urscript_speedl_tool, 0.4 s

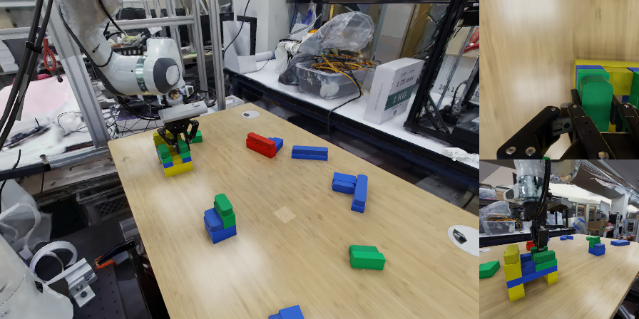R -216 431 727, 0 100 -2, -89 -1 -46, 31. Camera 508, -3 56 83, 100 5 0

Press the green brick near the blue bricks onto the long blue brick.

speedl(in_tool([0.004, 0.005, -0.100, 0.00, 0.00, 0.00]), a=5)
rq_move(107)
